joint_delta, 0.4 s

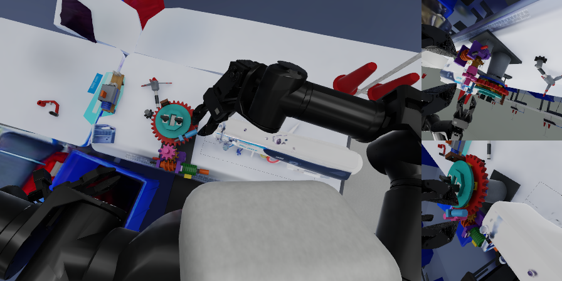R joints -84 -17 87 -103 148 -39 -63, 304 140 235, -38 40 -84, -77 -64 4, 29. L joints 27 110 -77 -114 143 4 -84, 100 367 187, 68 -67 -31, 44 3 90, 48. Camera 149 58 863, 20 5 -98, 24 -97 0

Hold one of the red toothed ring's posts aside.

R509507506502504499511499 L500500500500500500500501
